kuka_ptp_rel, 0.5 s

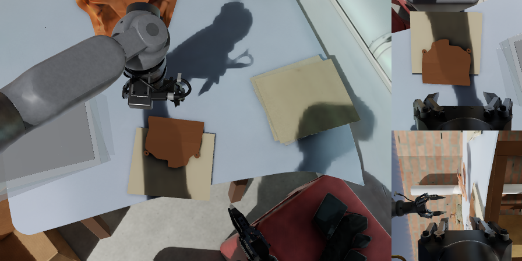R joints -63 25 -33 118 131 23 -35, 370 -81 67, 81 58 0, 0 0 -100, 40. L joints 128 70 -83 -72 -6 -43 58, 585 104 120, 7 0 -100, -2 100 0, 85. Camera 137 -20 1106, 37 3 -93, 8 -100 0

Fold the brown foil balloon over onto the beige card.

END
